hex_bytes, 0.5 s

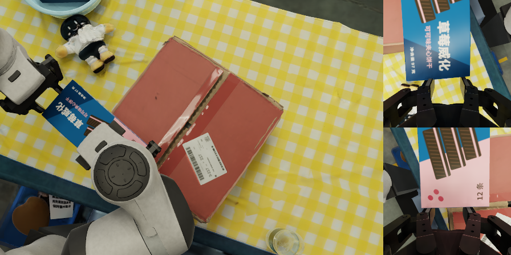R -116 821 80, -9 99 10, 67 -1 74, 45. L -299 819 232, 15 98 -11, -68 2 -73, 41. Camera 1102, 0 98 20, 100 0 0

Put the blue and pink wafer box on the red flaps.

63EA507B17F88048057739C05A985E81380A80B838
